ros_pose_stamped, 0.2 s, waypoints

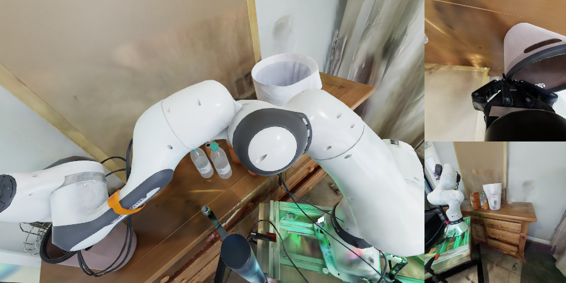R 799 123 239, 38 -21 -90, 57 82 5, 6. Camera 229 228 725, 34 -60 -73, -94 -21 -27
pose: {position: {x: 0.7994, y: 0.1233, z: 0.2388}, orientation: {x: 0.300, y: 0.928, z: -0.042, w: 0.216}}
gripper: {position: 0.0063}

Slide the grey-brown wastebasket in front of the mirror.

pose: {position: {x: 0.7965, y: 0.1194, z: 0.2373}, orientation: {x: 0.299, y: 0.929, z: -0.044, w: 0.213}}
gripper: {position: 0.0003}
